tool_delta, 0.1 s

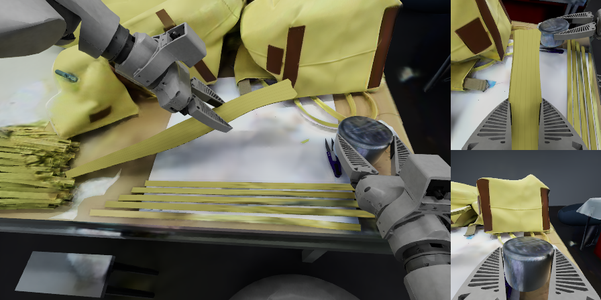R 235 430 276, 9 31 95, 99 4 -11, 98. L -59 405 357, 54 84 7, 14 -1 -99, 58. Camera 512, -11 83 54, 99 13 0

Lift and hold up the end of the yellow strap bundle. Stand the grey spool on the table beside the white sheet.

R506529491473504507459 L500500500500500500460
